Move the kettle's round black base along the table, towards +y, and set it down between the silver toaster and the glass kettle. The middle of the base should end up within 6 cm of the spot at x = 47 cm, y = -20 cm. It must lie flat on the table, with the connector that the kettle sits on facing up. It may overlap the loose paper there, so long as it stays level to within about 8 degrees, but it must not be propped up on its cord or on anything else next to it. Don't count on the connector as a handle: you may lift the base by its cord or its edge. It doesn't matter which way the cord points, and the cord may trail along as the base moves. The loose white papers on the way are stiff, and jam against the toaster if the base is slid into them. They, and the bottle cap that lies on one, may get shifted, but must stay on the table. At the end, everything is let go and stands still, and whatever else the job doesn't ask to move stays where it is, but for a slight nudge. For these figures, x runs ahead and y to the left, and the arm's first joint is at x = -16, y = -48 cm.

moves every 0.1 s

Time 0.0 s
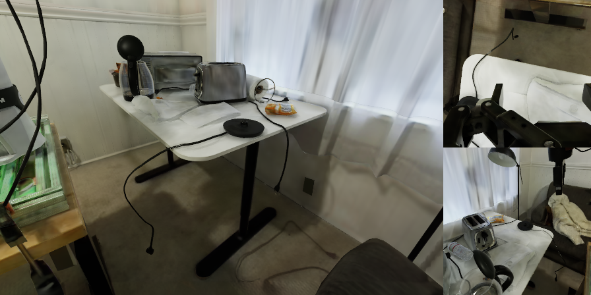C528 R425463423501596472426520564084e355398346

R507505498
R514511496
R527520492502499500500
R539527489503499500500
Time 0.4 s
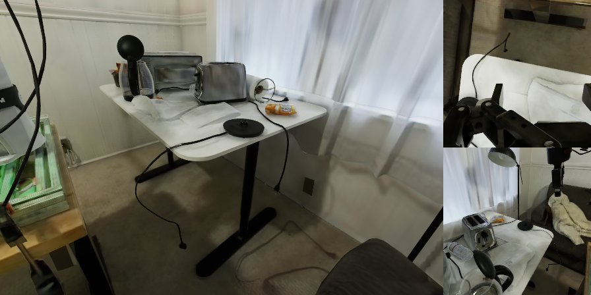C528 R428466422500596472426519565084e356398346

R552536485505498500500
R560541482505498500500
R566546480506497500500
R568549479507497500500
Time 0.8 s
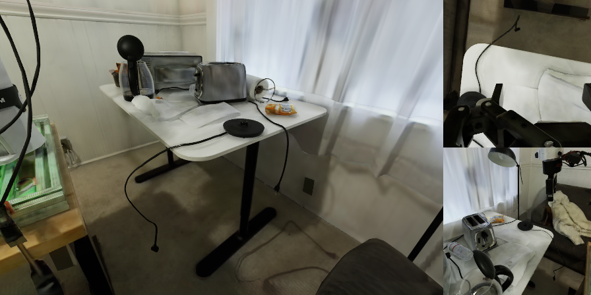C528 R444478417500598478425515565084e360397348

R569550479508496500500
R569550479508496499500
R570550479508496499500
R570550480508496499500
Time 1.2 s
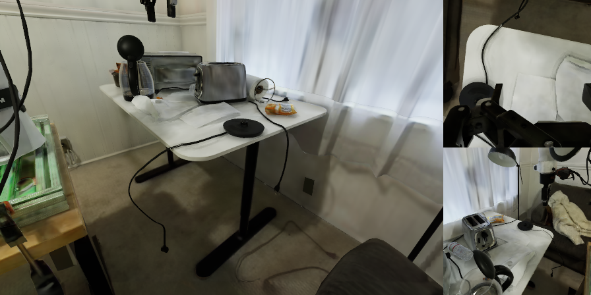C528 R464493411500599487424508564084e369395353

R569551480508496500500
R569552481508496500500
R565556483507497500500
R564558487507497501500
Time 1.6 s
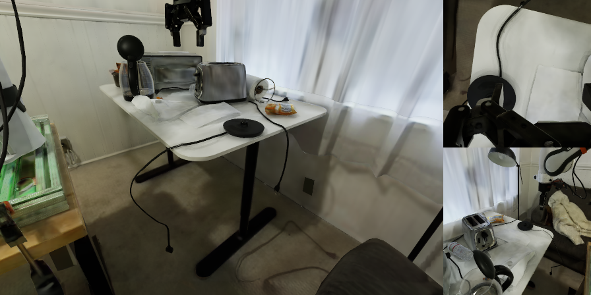C528 R481509404500600494422504563084e383395360

R558558490506498501500
R554558492506498500500
R546553494504498500500
R539548496
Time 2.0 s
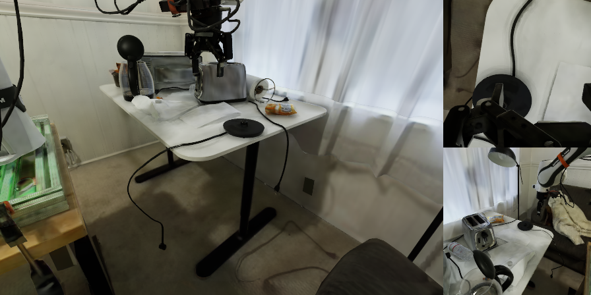C528 R494527400499600499421500562084e398398368

R532537498
R526529499
R520516500
R515506501
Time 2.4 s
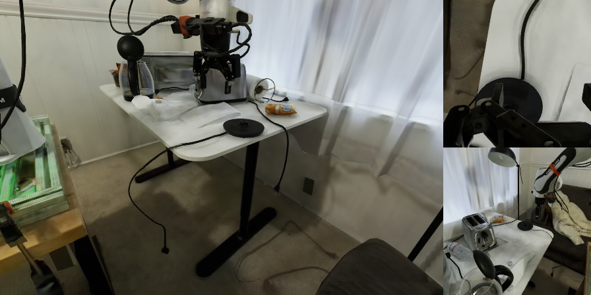C528 R498536400498600499421499561084e407402373

R512500501
R510497501
R509497501
R508497501
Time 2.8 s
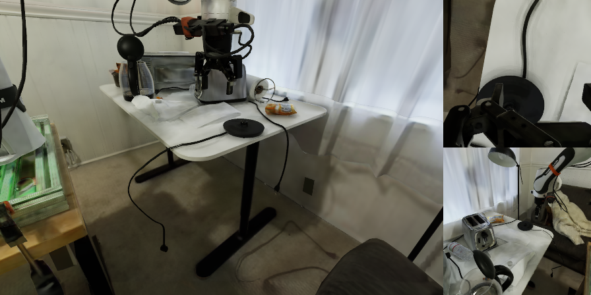C528 R500536400499600499421500561084e408402373

R507498500
R505499500
R503501500
hold
